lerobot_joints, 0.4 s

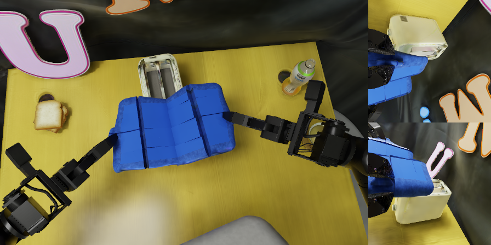R joints 1 -42 -4 -122 -128 49 -38, 419 -115 275, 50 71 -49, 5 -60 -80, 21. L joints 29 43 25 -131 120 42 19, 392 187 276, 67 -64 -37, -5 -54 84, 16. Camera 186 26 1018, 29 -3 -96, -11 -99 0
{"right_j1.pos": 1.1, "right_j2.pos": -41.6, "right_j3.pos": -3.9, "right_j4.pos": -122.5, "right_j5.pos": -127.7, "right_j6.pos": 49.0, "right_j7.pos": -38.0, "right_grip.pos": 23, "left_j1.pos": 29.2, "left_j2.pos": 42.6, "left_j3.pos": 24.8, "left_j4.pos": -130.9, "left_j5.pos": 119.6, "left_j6.pos": 42.0, "left_j7.pos": 19.2, "left_grip.pos": 18}

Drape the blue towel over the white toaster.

{"right_j1.pos": -5.3, "right_j2.pos": -41.0, "right_j3.pos": 0.4, "right_j4.pos": -117.0, "right_j5.pos": -126.9, "right_j6.pos": 49.5, "right_j7.pos": -37.3, "right_grip.pos": 0, "left_j1.pos": 23.1, "left_j2.pos": 45.3, "left_j3.pos": 20.3, "left_j4.pos": -126.2, "left_j5.pos": 120.3, "left_j6.pos": 41.1, "left_j7.pos": 19.0, "left_grip.pos": 0}
